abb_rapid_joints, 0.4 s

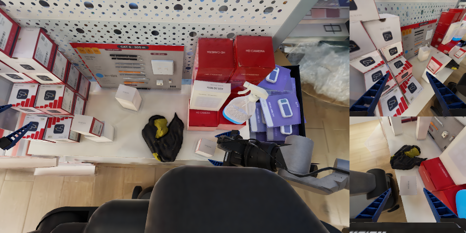R joints -51 -96 82 -142 118 -19 84, 227 -130 127, 18 60 -78, 96 -29 0, 91. L joints 51 90 20 -68 5 -72 24, 291 534 271, 75 -52 -42, -57 -82 0, 98. Camera 145 21 838, 28 1 -96, 4 -100 0
T_ROB_R: MoveAbsJ [-50.5,-96.3,82.3,-141.7,118.4,-18.9,84.3], vmax, fine, tool0;
T_ROB_R: g_MoveTo 90.7;
T_ROB_L: MoveAbsJ [51.2,89.8,19.8,-67.9,4.9,-71.7,23.5], vmax, fine, tool0;
T_ROB_L: g_MoveTo 97.7;

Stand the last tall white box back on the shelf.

T_ROB_R: MoveAbsJ [-50.8,-97.5,83.3,-141.3,117.0,-18.4,82.3], vmax, fine, tool0;
T_ROB_R: g_MoveTo 91.8;
T_ROB_L: g_MoveTo 98.7;
